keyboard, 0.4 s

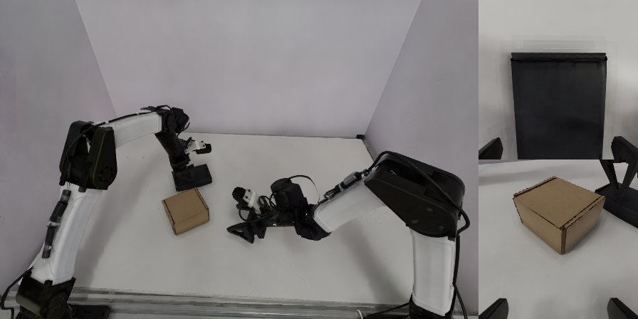R 0 610 438, -86 44 27, 30 0 96, 80. L -176 623 653, 27 96 9, 35 -1 -94, 88. Camera 675, 1 66 75, 100 -1 0

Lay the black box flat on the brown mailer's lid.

-
